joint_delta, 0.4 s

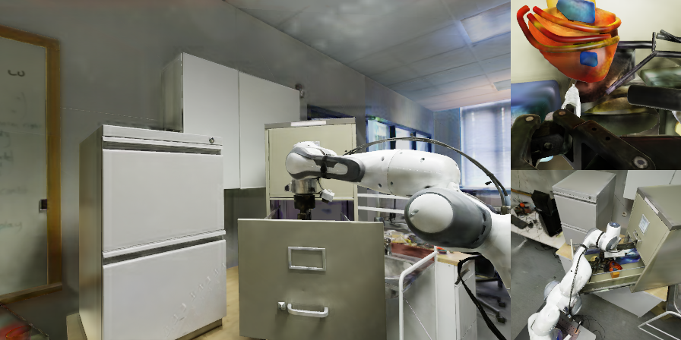R joints -31 30 31 -56 -15 82 -41, 658 -141 308, -1 1 -100, -57 82 2, 88. Camera 36 510 545, 82 -58 2, -58 -82 -2

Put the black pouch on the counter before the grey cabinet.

R487504503457509532481500
